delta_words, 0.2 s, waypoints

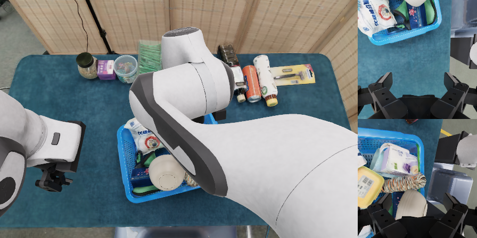R 35 617 158, 10 88 -47, 19 -48 -86, 85. L -260 542 112, 1 100 -1, -4 -1 -100, 85. Camera 842, 0 93 38, 100 0 0

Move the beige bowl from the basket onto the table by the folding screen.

R left 38 down 6 away 1 tipnear 5 cw 3 open 1
